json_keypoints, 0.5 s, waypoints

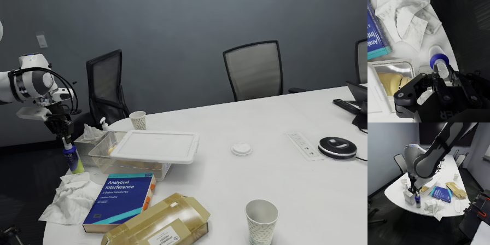R 544 362 179, 0 -1 -100, -17 98 -1, 25. Camera 124 -537 635, 72 52 -46, 53 -84 -11
{"arm": {"points": [543.8, 363.5, 299.4, 548.3, 340.2, 179.6, 540.6, 384.3, 179.1]}}

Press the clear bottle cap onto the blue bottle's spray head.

{"arm": {"points": [543.0, 363.2, 298.9, 549.8, 326.4, 179.3, 537.3, 397.4, 178.5]}}
